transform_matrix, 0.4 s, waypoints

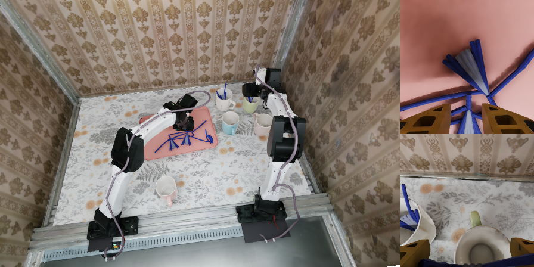R 541 -359 178, 79 16 -60, 15 -99 -7, 66. L 428 -19 58, 35 -9 -93, -12 -99 5, 24. Camera -192 -49 961, 54 -4 -84, -10 -100 -2
right matrix: 0.598 0.148 0.788 0.541 0.035 -0.987 0.158 -0.359 0.801 -0.067 -0.595 0.178; gripper: 0.066
left matrix: 0.931 -0.121 0.345 0.428 -0.095 -0.991 -0.091 -0.019 0.353 0.052 -0.934 0.058; gripper: 0.024

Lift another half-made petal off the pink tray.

right matrix: 0.584 0.123 0.802 0.550 0.035 -0.991 0.127 -0.368 0.811 -0.046 -0.583 0.167; gripper: 0.062
left matrix: 0.934 -0.129 0.332 0.423 -0.112 -0.991 -0.069 -0.022 0.338 0.027 -0.941 0.043
